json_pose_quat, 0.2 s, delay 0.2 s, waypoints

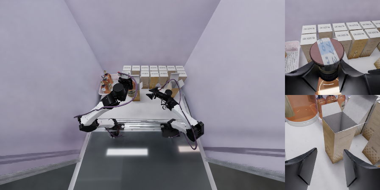R 265 -57 309, 49 87 -2, 87 -49 -1, 54. L 265 107 485, 99 -17 1, -17 -99 3, 32. Camera -165 11 956, 53 -1 -85, 0 -100 1
{"right": {"position": [0.265, -0.057, 0.309], "rotation": [0.355, -0.618, -0.356, -0.604], "gripper": 0.054}, "left": {"position": [0.265, 0.107, 0.485], "rotation": [0.072, 0.703, -0.047, 0.706], "gripper": 0.032}}

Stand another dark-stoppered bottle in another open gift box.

{"right": {"gripper": 0.053}, "left": {"position": [0.258, 0.096, 0.482], "rotation": [0.072, 0.693, -0.017, 0.718], "gripper": 0.000}}
